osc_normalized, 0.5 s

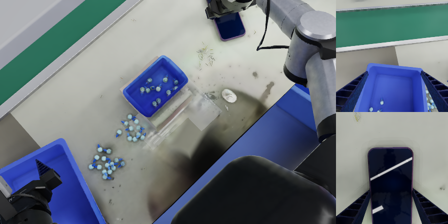R 457 -500 13, 23 -11 -97, -43 -90 0, 79. L 439 211 221, 81 -14 -58, -15 -99 3, 103. Camera 160 17 1104, 17 -16 -97, -69 -73 0

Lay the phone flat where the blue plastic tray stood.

[-0.002, 0.002, 0.215, 0.002, -0.002, -0.002, 0.26, 0.000, 0.000, 0.000, 0.000, 0.000, 0.000, -1.00]
